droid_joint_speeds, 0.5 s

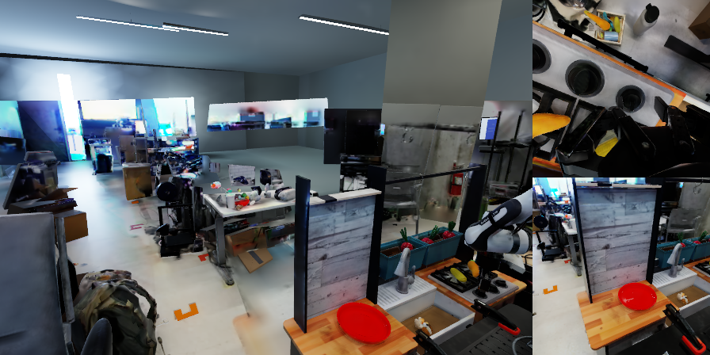R joints -49 73 7 -73 -12 144 -65, 506 -471 143, -1 2 -100, -46 89 3, 53. Camera 12 705 841, 89 -38 -23, -39 -92 0

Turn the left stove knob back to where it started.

[0.01, 0.00, -0.01, 0.00, 0.01, 0.00, 0.00, 1.00]
